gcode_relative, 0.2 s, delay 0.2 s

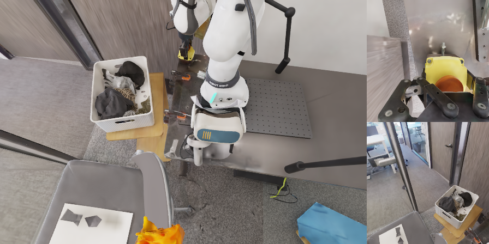R 166 -205 244, -12 2 -99, 14 99 0, 69. Camera 72 482 935, 7 -39 -92, -99 -17 0

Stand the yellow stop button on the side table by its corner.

G91 G1 X0.0 Y0.0 Z0.0 A0.0 B0.0 C0.0 S29.8
